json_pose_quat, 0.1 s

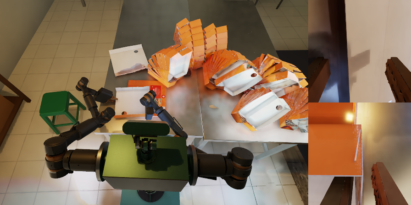R 411 37 53, -2 14 -99, -100 -8 0, 12. L 542 304 30, 7 -74 -67, 6 -67 74, 36. Camera -153 -34 1195, 51 2 -86, 4 -100 0
{"right": {"position": [0.411, 0.037, 0.053], "rotation": [0.047, -0.734, 0.676, 0.054], "gripper": 0.012}, "left": {"position": [0.542, 0.304, 0.030], "rotation": [0.406, 0.913, 0.043, 0.020], "gripper": 0.036}}

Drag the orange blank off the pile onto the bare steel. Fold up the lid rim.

{"right": {"position": [0.411, 0.038, 0.049], "rotation": [0.048, -0.734, 0.675, 0.054], "gripper": 0.000}, "left": {"position": [0.542, 0.297, 0.029], "rotation": [0.405, 0.913, 0.041, 0.021]}}
